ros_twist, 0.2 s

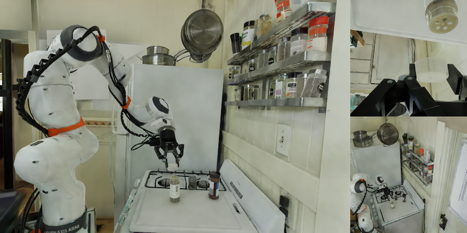R 383 47 210, -9 -67 -73, 98 -17 3, 43. Camera 76 -599 473, 43 90 -8, 90 -43 5

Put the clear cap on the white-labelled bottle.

twist: {linear: {x: 0.022, y: 0.006, z: -0.024}, angular: {x: -0.14, y: 0.03, z: -0.05}}
gripper: {position: 0.030}
